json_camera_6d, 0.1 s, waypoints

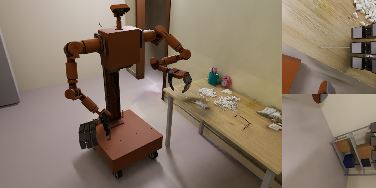R -257 312 1471, 46 89 4, 70 -39 59, 114, tips -129 -30 147, -226 -162 111, -205 -196 107, -176 -221 95. L 324 -45 1982, -22 86 45, 95 8 31, 69, tips -134 54 133, -161 132 128, -137 160 128, -110 184 116. Base. Camera 987, 0 -88 -47
{"right": {"position": [-0.257, 0.312, 1.471], "rotation": [-0.542, 0.245, 0.804, 0.704, -0.390, 0.594], "gripper": 0.114, "thumb": [-0.129, -0.030, 0.147], "index": [-0.226, -0.162, 0.111], "middle": [-0.205, -0.196, 0.107], "ring": [-0.176, -0.221, 0.095]}, "left": {"position": [0.324, -0.045, 1.982], "rotation": [-0.232, -0.498, 0.836, 0.946, 0.083, 0.312], "gripper": 0.069, "thumb": [-0.134, 0.054, 0.133], "index": [-0.161, 0.132, 0.128], "middle": [-0.137, 0.160, 0.128], "ring": [-0.110, 0.184, 0.116]}, "base": [0.000, 0.000, 0.000]}

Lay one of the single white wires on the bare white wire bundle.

{"right": {"position": [-0.257, 0.312, 1.471], "rotation": [-0.538, 0.253, 0.804, 0.702, -0.393, 0.594], "gripper": 0.114, "thumb": [-0.129, -0.030, 0.147], "index": [-0.225, -0.162, 0.112], "middle": [-0.204, -0.195, 0.108], "ring": [-0.176, -0.221, 0.095]}, "left": {"position": [0.323, -0.032, 1.990], "rotation": [-0.238, -0.498, 0.834, 0.945, 0.081, 0.318], "gripper": 0.067, "thumb": [-0.134, 0.055, 0.133], "index": [-0.161, 0.132, 0.129], "middle": [-0.138, 0.161, 0.128], "ring": [-0.111, 0.185, 0.116]}, "base": [0.000, 0.000, 0.002]}
